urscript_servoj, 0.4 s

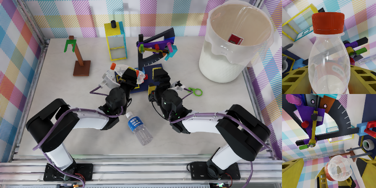R joints 46 88 32 51 27 103, 349 -54 196, 94 32 -8, -13 14 -98, 91. L joints -47 97 38 59 -38 -63, 375 54 202, 99 -16 -1, -6 -45 89, 50. Camera -166 -6 948, 50 1 -87, -1 -100 -1
servoj([0.8079, 1.5394, 0.5603, 0.8922, 0.4718, 1.7989]) # right
rq_move(4) # right
servoj([-0.8251, 1.6997, 0.6682, 1.0373, -0.6609, -1.0957]) # left
rq_move(117) # left

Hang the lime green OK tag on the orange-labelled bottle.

servoj([0.6524, 1.3993, 0.6680, 0.1969, 0.3326, 1.8685]) # right
rq_move(2) # right
servoj([-0.7954, 1.7426, 0.5280, 1.3585, -0.4713, -0.7116]) # left
rq_move(136) # left
